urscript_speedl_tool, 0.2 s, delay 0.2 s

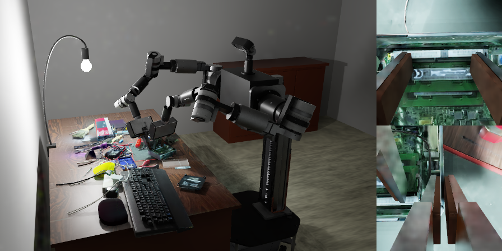R -206 780 1789, 37 82 -43, -75 -1 -66, 3. L -161 780 1821, -24 93 28, 76 0 66, 43. Camera 824, 0 34 94, 100 0 0

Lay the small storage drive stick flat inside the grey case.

speedl(in_tool([0.000, 0.000, 0.000, 0.00, 0.00, 0.00]), a=5) # right
rq_move(255) # right
speedl(in_tool([0.024, 0.005, -0.069, 0.00, 0.00, 0.00]), a=5) # left
rq_move(111) # left
